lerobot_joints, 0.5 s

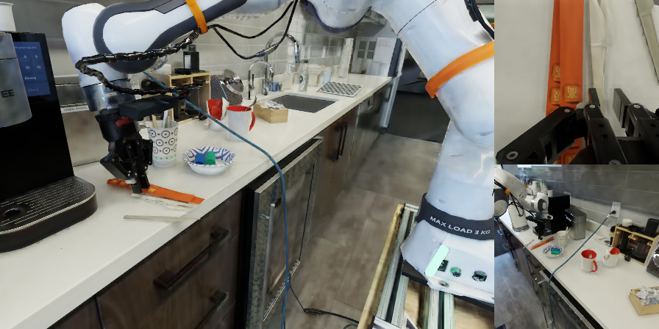R joints -4 43 39 -85 -23 105 23, 573 290 36, -24 -6 -97, -26 97 0, 20. Camera 87 641 336, 48 -78 -40, -84 -54 5
{"j1.pos": -3.8, "j2.pos": 42.6, "j3.pos": 39.0, "j4.pos": -85.2, "j5.pos": -23.2, "j6.pos": 105.4, "j7.pos": 23.5, "grip.pos": 23}

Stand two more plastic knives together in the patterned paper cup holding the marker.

{"j1.pos": -3.7, "j2.pos": 43.9, "j3.pos": 38.4, "j4.pos": -86.2, "j5.pos": -23.9, "j6.pos": 106.9, "j7.pos": 23.8, "grip.pos": 24}
